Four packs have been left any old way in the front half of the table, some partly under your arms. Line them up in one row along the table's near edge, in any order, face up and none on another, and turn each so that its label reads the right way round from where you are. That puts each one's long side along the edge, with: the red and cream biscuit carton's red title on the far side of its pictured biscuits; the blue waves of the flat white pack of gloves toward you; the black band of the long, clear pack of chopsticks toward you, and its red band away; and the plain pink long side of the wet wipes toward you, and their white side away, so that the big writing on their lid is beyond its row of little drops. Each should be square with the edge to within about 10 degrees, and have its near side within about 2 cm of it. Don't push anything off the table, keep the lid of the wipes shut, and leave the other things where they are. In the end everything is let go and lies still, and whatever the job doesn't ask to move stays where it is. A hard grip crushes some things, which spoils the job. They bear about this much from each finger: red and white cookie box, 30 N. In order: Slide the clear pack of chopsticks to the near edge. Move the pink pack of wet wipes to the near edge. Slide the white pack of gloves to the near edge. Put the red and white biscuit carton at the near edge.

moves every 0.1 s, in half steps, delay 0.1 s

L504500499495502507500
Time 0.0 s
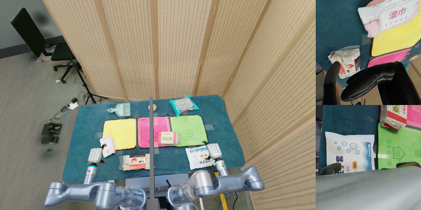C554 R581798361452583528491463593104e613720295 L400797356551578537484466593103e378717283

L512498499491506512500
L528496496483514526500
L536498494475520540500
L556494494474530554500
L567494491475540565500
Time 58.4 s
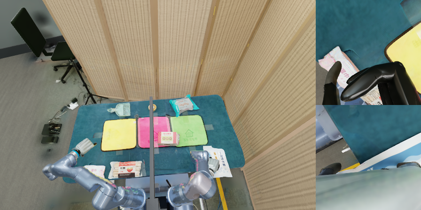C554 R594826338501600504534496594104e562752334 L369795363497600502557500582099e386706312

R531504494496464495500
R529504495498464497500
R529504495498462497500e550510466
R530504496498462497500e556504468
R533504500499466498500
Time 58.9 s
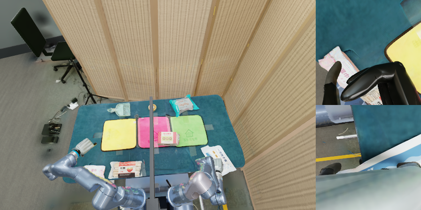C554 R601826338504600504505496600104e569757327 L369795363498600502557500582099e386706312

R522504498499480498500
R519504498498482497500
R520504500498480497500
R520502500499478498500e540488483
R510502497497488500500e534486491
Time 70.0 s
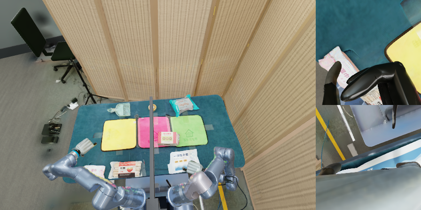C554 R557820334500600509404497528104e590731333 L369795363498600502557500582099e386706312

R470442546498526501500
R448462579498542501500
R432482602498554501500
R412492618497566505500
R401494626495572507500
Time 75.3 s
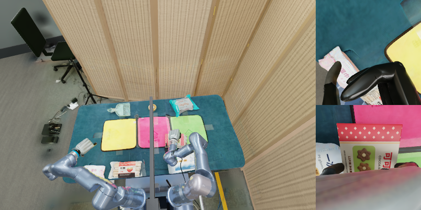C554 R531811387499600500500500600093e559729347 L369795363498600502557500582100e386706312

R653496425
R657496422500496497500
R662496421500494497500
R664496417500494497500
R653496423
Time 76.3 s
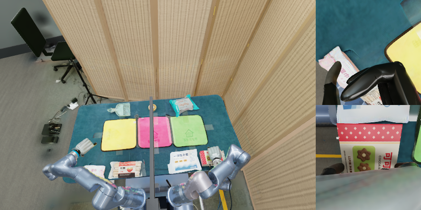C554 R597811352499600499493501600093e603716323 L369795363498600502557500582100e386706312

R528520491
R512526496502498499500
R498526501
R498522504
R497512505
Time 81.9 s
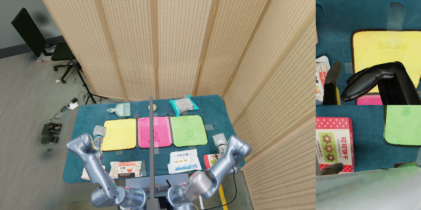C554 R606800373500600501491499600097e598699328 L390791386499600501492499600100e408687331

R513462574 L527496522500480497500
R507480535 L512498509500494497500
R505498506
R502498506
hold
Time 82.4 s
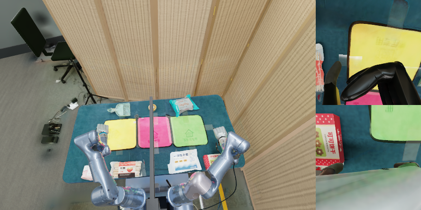C554 R608796384500600500491500600097e594692330 L394791389500600500478500598100e416686335

hold
hold
hold
hold
hold
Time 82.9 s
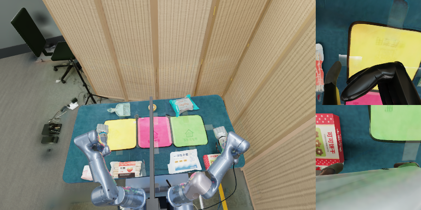C554 R608796384500600500491500600097e594692331 L394791389500600500478500598100e416686335

hold
hold
hold
hold
hold
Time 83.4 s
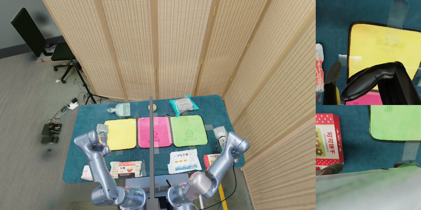C554 R608795384500600500491500600097e594692331 L394791389500600500478500598100e416686335

hold
hold
hold
hold
hold
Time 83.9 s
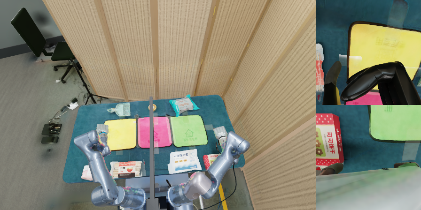C554 R608795384500600500491500600097e594692331 L394791389500600500478500598100e416686335

done
